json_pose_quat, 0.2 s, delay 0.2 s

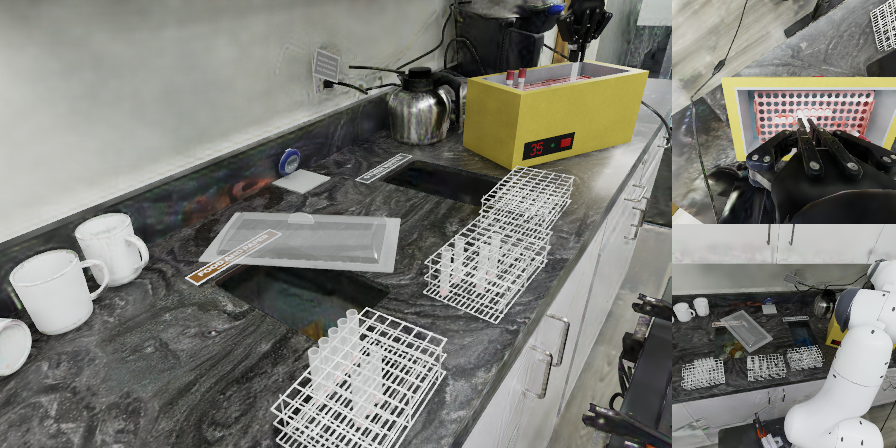R 530 -417 205, 0 1 -100, 37 93 1, 12. Camera 105 671 414, 66 -57 -49, -68 -73 -7
{"arm": {"position": [0.530, -0.417, 0.205], "rotation": [0.002, -0.189, -0.982, -0.003], "gripper": 0.012}}

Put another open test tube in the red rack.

{"arm": {"position": [0.531, -0.419, 0.190], "rotation": [0.001, -0.189, -0.982, -0.001], "gripper": 0.000}}
